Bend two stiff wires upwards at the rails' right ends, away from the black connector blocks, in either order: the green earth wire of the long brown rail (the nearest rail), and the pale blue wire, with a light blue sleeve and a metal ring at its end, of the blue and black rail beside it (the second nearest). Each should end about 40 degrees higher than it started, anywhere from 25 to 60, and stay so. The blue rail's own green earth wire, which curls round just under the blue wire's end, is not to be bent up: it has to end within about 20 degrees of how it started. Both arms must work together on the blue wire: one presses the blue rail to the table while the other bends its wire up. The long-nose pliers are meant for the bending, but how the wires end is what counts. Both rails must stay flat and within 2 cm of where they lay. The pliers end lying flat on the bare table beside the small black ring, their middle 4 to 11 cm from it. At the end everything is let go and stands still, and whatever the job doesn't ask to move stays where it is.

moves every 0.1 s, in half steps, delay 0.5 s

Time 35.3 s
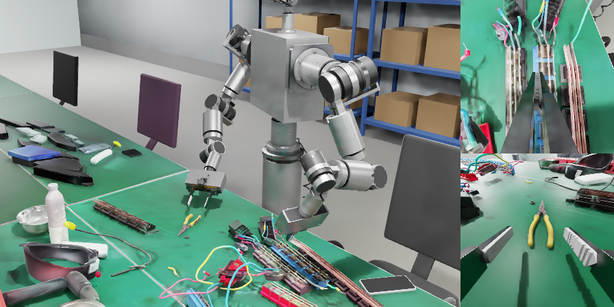C520 R473709688475548416404502529065e487641806 L551698607476584549589500545000e615648614

R500484511
R499496504
hold
hold
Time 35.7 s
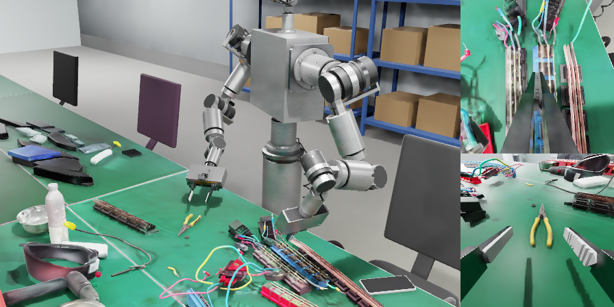C520 R474705690475548416404502529065e486641810 L551698607476584549589500545000e615648614

hold
hold
hold
hold
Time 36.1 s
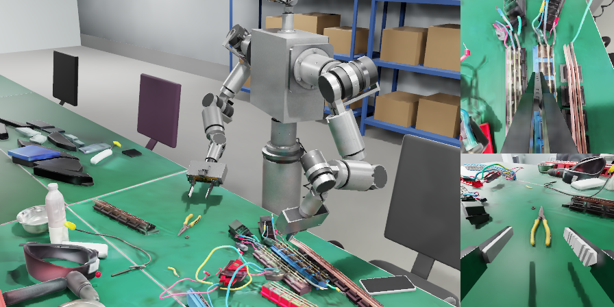C520 R474702691475548416405502530065e484641813 L551698607476584549589500545000e615648614

hold
hold
hold
hold
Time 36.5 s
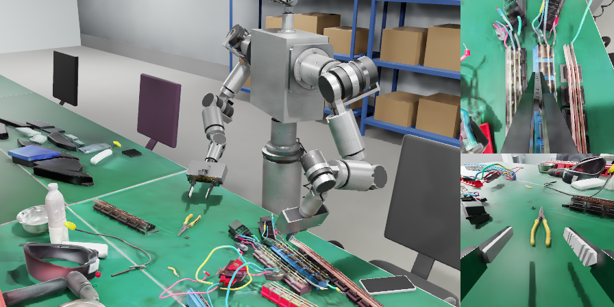C520 R474702691475548416405502530065e484641813 L551698607476584549589500545000e615648614

hold
hold
hold
hold
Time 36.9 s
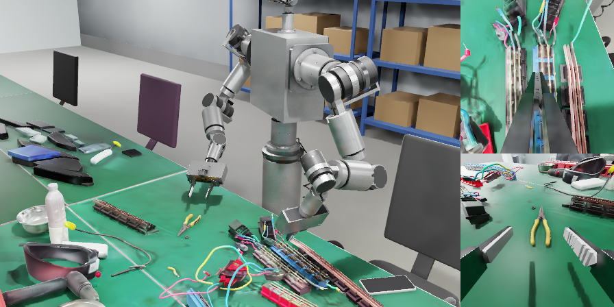C520 R474702691475548416405502530065e484641813 L551698607476584549589500545000e615648614

done
